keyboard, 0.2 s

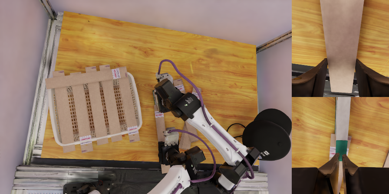R 220 751 67, -5 97 24, 97 -1 24, 4. L 246 804 -162, -4 98 21, 99 2 11, 43. Camera 827, 19 97 14, 98 -19 0

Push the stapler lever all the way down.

L> f4 w2 i1 x43
